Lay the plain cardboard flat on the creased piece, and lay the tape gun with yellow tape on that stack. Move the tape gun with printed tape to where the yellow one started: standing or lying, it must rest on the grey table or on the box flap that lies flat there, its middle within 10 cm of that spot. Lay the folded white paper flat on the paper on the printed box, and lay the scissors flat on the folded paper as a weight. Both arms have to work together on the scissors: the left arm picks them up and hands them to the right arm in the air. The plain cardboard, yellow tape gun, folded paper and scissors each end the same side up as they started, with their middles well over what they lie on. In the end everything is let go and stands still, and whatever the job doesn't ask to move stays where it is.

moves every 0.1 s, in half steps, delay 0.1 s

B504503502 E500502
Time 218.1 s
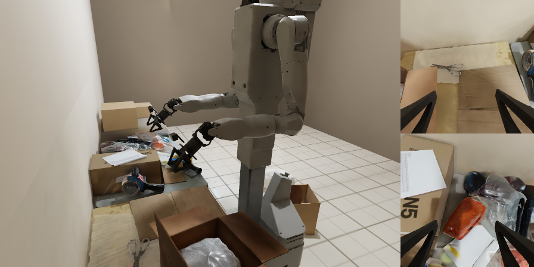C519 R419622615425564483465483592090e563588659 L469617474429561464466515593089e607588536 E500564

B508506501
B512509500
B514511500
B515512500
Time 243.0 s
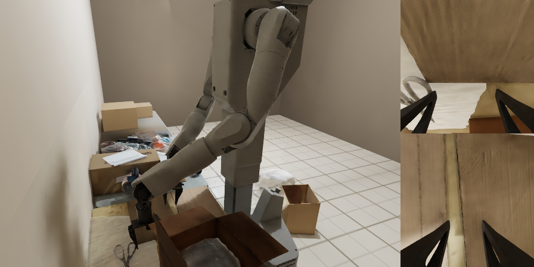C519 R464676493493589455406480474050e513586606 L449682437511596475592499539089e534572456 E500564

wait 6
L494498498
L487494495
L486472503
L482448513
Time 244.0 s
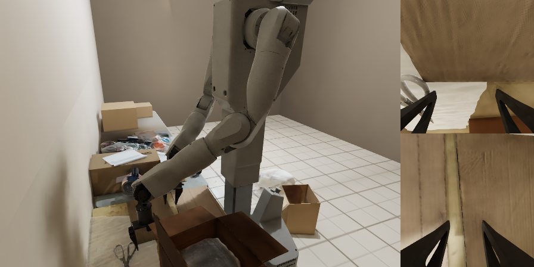C519 R464676493493589455406480474050e513586606 L449682436512596475592499539089e534571456 E500564

L473456539511500504500
L472480551518502504500
L472492562522502504500
L470498574525502503500
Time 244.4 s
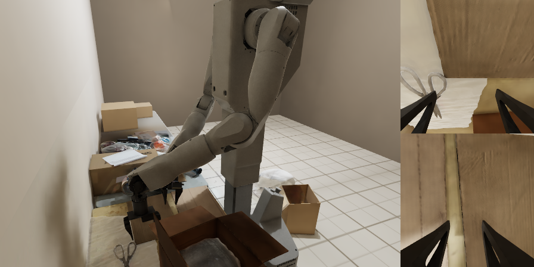C519 R464676493493589455406480474050e513586606 L443675443509598483592498538089e534571454 E500564

L466500579526502504500
L464502578525502503500
L477500549515502501500
L473496548516502504500
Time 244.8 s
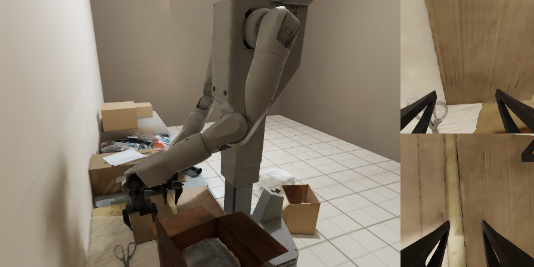C519 R464676493493589455406480474050e513586606 L438676457507600500593493536089e531572459 E500564

L472498551520502503500
L470498551518500503500
L472496547514500503500
L480496535509502504500
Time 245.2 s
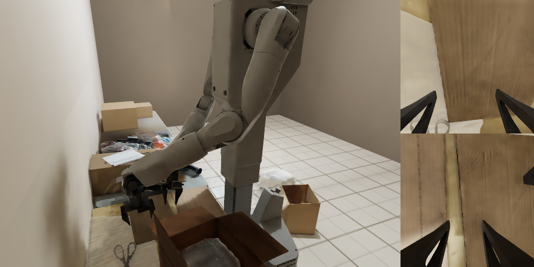C519 R464676493493589455406480474050e513586606 L434676466506599512593490535089e527571464 E500564

L484496526507502503500
L488500521508500501500
L487500518506500500500
L487496518506500502500
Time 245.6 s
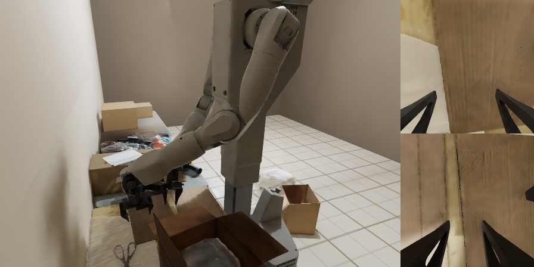C519 R464676493493589455406480474050e513586606 L432676471505598517594490534089e525571466 E500564

L486494520
L488496519506500502500
L489498517506502500500
L489498517
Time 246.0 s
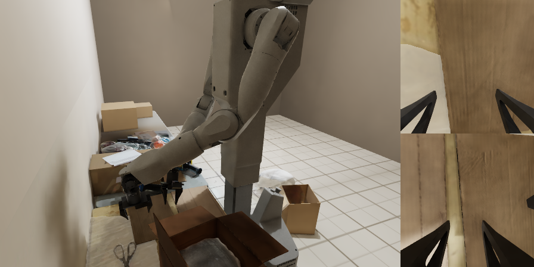C519 R464676493493589455406480474050e513586606 L430676474504598521594489533089e524571468 E500564

L489496511
L493496506
L495496502
L496496500
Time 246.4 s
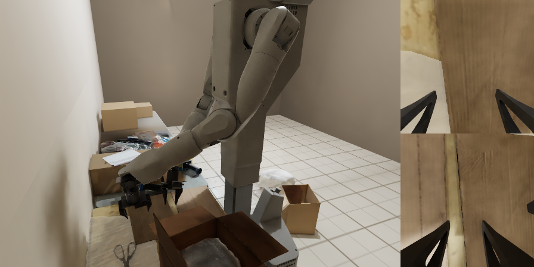C519 R464676493493589455406480474050e513586606 L429676476504597522594489533089e522570469 E500564

L496496500
L496496500
L497496501
hold
hold
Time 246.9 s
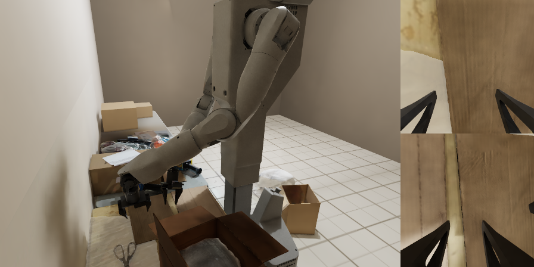C519 R464676493493589455406480474050e513586606 L429676475504597522594489533089e522570469 E500564

hold
R495500496 L503506499
R490500492 L504510500
R488500487 L504512501
R488502487 L502512501
R490502492 L502508501
R495506496 L499506502
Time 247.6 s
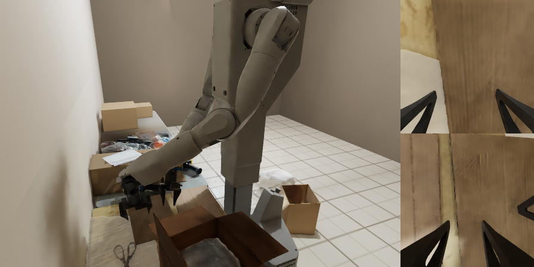C519 R462676490493589455406479474050e512586604 L430678475504597522594489533089e521570470 E500564

R496510499 L498508499
R500514500 L497510501
R500512500 L497510501
R500512500 L497510503
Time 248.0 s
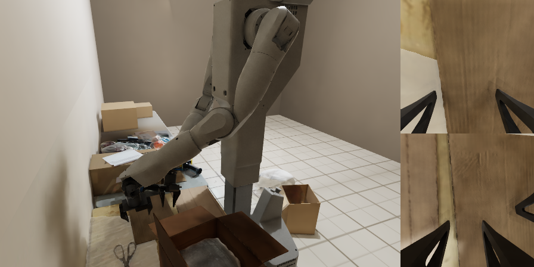C519 R462678490493589455406480473050e512586602 L430680475504597522594489533089e520570472 E500564

R500512500 L497510503
R500514500 L497510503
R498512499 L497510503
R500500500 L500500500
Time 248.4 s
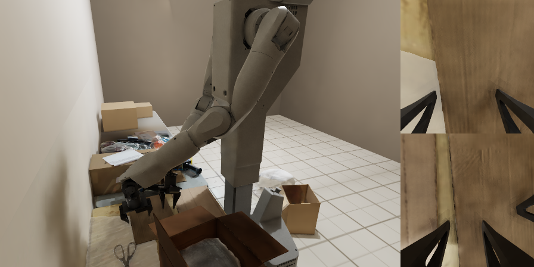C519 R462681490493589455406480473050e512586601 L430682475505597523594488533089e518569473 E500564

R500500500 L500500500500500500500
L504504500
L507504498
hold
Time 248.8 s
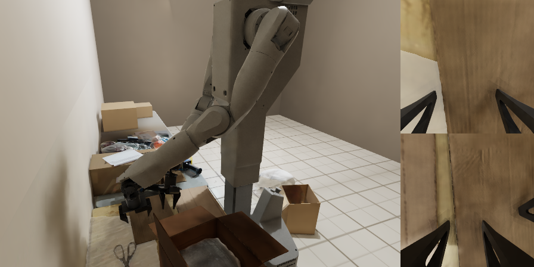C519 R462681490493589455406479473050e512586601 L429682475504597523594488533089e517568474 E500564

R499506502
R499510502 L504502501
R499512502
R500510500
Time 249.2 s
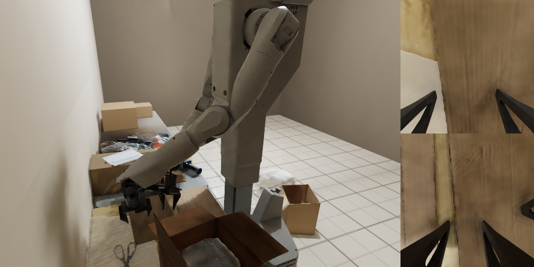C519 R462682490493589455406480473050e512586601 L429682475504597523594488533089e517568474 E500564

R500500500
R500500500
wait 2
L509504504
L515506506
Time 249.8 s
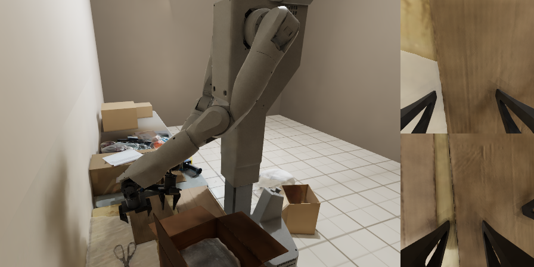C519 R462682490494589455406480473050e512586600 L429682475504597523594488533089e517569473 E500564

L526506510
L533506510501500496500
R496496499 L536506507
R494494498 L528504504502500494500
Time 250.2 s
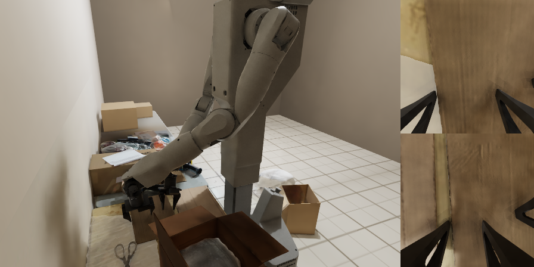C519 R462682490494589455406480473050e512586600 L433682477505597523594488532089e522571472 E500564

R491494496 L525504503503500493500
R487492495 L523500502504500491500
R483488494 L524496505504500489500
R479484492 L522496504505500487500
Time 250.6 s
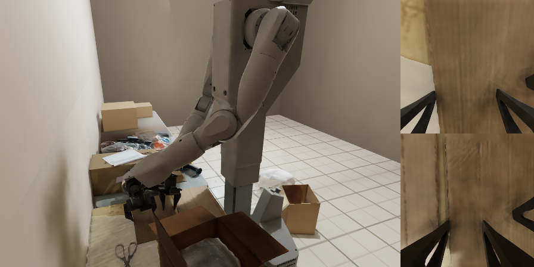C519 R463682490495590456406481473051e512586600 L435681478507597524594486532090e523572471 E500564

R471480491 L517494506505500487500
R466474489 L512490507504500489500
R464468488498502506500 L509492510506500489500
R467466490498502506500 L513496511506500489500
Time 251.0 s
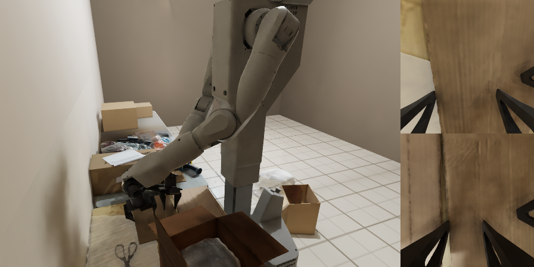C519 R463681490497590457405484472051e511585600 L436680476511596525593481532090e522571471 E500564

R467468492497502507500 L513498511505500491500
R469476492497502507500 L514500514505500493500
R468484499497502507500 L517502513505500493500
R469486497497502507500 L517504511505502493500
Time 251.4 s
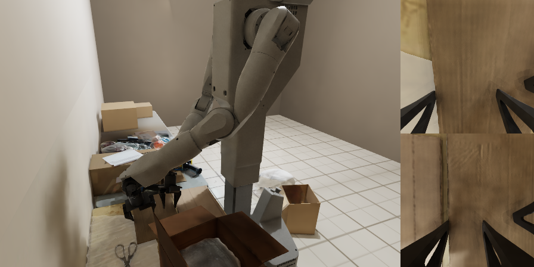C519 R463678488498590456405484472051e511585600 L435679477513596525592479533090e520570471 E500564

R469486497497502507500 L517504511505502493500
R469486497497502507500 L517502511505500493500
R469486497497502507500 L517502511503500493500
R469488497497502507500 L517502511503500493500
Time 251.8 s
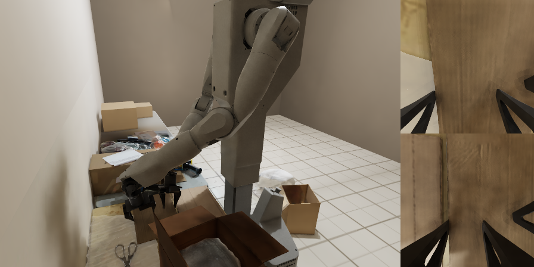C519 R463678489498590456406484471051e511585601 L435679477513596526592479533090e521570471 E500564

R469488497498502506500 L517502511505502493500
R477484500498502506500 L525500514505502493500
R484480503498504506500 L532498516504502495500
R508480512498504506500 L558500526502502494500
R536484522499504504500 L587504531503502493500
R525490518 L580512522504502491500
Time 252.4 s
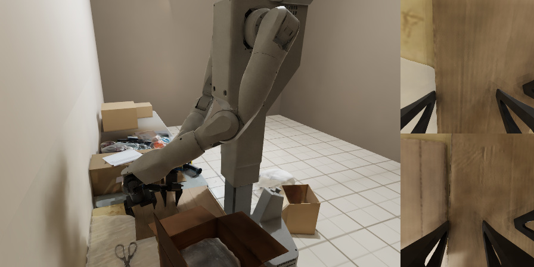C519 R467676489498590456405484472051e513586603 L437676480512596526593480532090e526572468 E500564

R528496521500502504500 L582518520504504491500
R528490523500504504500 L579508528503504493500
R511488515500502506500 L560502527502504494500
R522498521500502504500 L572510529503502493500
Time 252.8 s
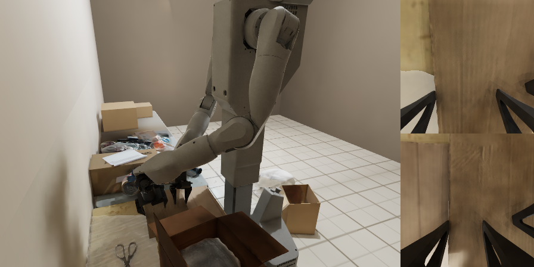C519 R478676493500590456405487472051e518586609 L449677483513596526593479530090e539577464 E500564

R529494524 L580508530503502493500
R515492516498504506500 L565506525503502493500
R522498521500502504500 L574510526503504493500
R529494524500504504500 L579506530502504494500
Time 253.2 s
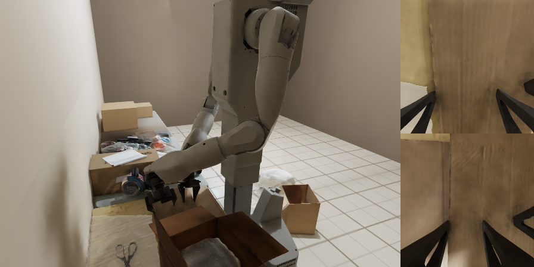C519 R487676497502590457405489472051e524587614 L459678487514596526593478529090e549579462 E500564

R513492516500504506500 L562504528504504495500
R522498521500502504500 L572510529503502493500
R526494523 L576506531503502493500
R513492518498502506500 L561504530503504493500
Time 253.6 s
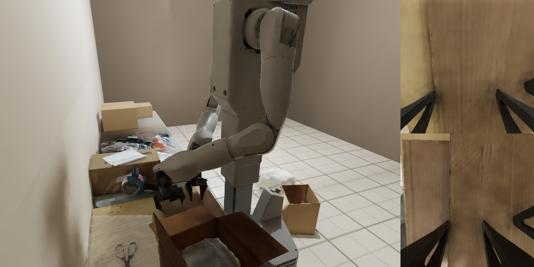C519 R496676500503591458404491473051e529586618 L468677491514596525594479528090e557580460 E500564

R514500520 L562508528503504493500
R508500518500504504500 L557504524502502494500
R507500515500504506500 L554502527504502495500
R504500512498504506500 L551506524503502493500
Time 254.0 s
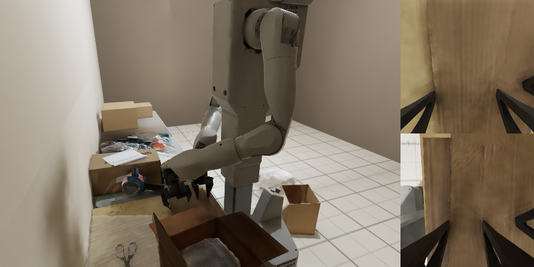C519 R504677504504591458404492473051e533586622 L475677495515596525594479527090e564581459 E500564

R493498508498502506500 L540506517503502493500
R483502504500502506500 L532504516502502494500
R478506500500502506500 L527504512
R478508500498502506500 L527508512502500494500
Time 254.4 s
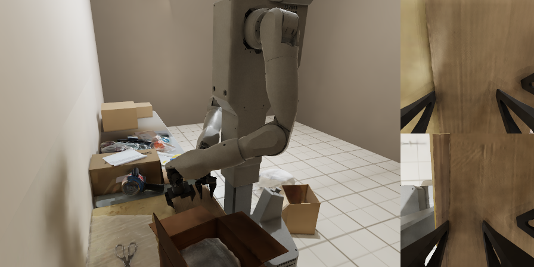C519 R508678506505591459404493473051e535585624 L479678496515596525594478526090e567581459 E500564

R476506502497502507500e494500500 L525506512505500493500e507502503
R477504500499504508500 L525506512505502493500
R475506497499502508500 L524510511505502493500
R473508498500502506500 L524512511503502493500
